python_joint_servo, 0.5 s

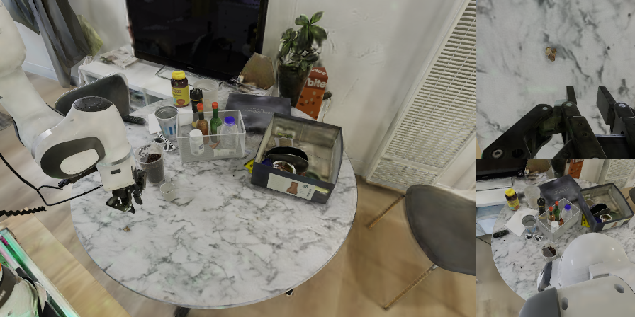R joints 24 6 -16 -166 16 174 69, 328 23 94, -1 0 -100, 97 23 -1, 29. Camera 131 -473 735, 59 41 -70, 59 -81 3
arm.servo_j([0.424, 0.111, -0.274, -2.905, 0.283, 3.034, 1.200])
arm.gripper.move(0.029)

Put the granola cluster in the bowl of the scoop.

arm.servo_j([0.149, 0.165, 0.070, -2.973, 0.498, 3.192, 1.014])
arm.gripper.move(0.028)
